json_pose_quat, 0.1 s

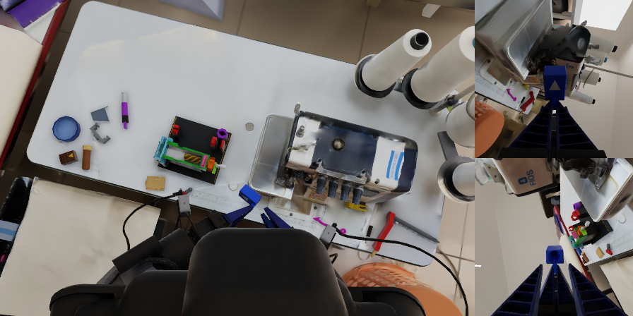R 190 -68 206, 83 52 -19, -30 14 -94, 38. L 202 -27 208, 56 -78 -29, 31 -13 94, 8. Camera 145 -1 1159, 18 0 -98, 0 -100 0
{"right": {"position": [0.190, -0.068, 0.206], "rotation": [0.596, -0.616, 0.462, -0.228], "gripper": 0.038}, "left": {"position": [0.202, -0.027, 0.208], "rotation": [0.582, 0.739, 0.312, 0.134], "gripper": 0.008}}

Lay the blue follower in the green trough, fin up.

{"right": {"position": [0.183, -0.072, 0.207], "rotation": [0.596, -0.618, 0.460, -0.227], "gripper": 0.039}, "left": {"position": [0.205, -0.023, 0.206], "rotation": [0.573, 0.743, 0.320, 0.130], "gripper": 0.000}}
